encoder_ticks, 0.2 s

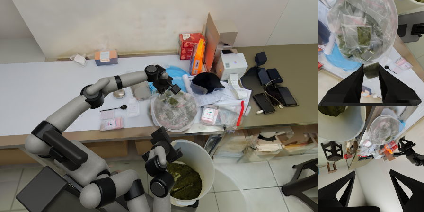R joints 41 71 125 -141 28 -40 -89, 277 -256 388, 80 -1 -61, 30 88 37, 89. L joints -94 -5 -73 -37 9 26 -84, 573 -28 258, 6 1 -100, -99 15 -6, 34. Camera -61 -409 1140, 49 32 -81, 54 -84 0
2518,2856,3473,449,2367,1590,1036,89,974,1994,1219,1622,2147,2338,1097,34

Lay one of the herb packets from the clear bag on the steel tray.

2518,2856,3473,449,2367,1590,1036,89,969,1995,1220,1626,2143,2340,1102,15
